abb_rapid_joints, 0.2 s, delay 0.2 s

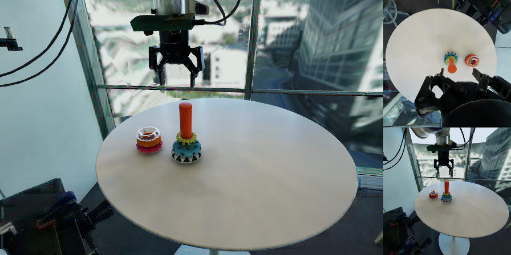R joints -11 0 14 -120 0 119 -30, 542 29 255, 0 0 -100, -55 83 0, 87. Camera 223 -436 420, 55 69 -47, 78 -63 -3
MoveAbsJ [-11.2,-0.3,13.9,-119.6,0.2,119.3,-29.5], vmax, fine, tool0;
g_MoveTo 87.3;

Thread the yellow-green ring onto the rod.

Stop;
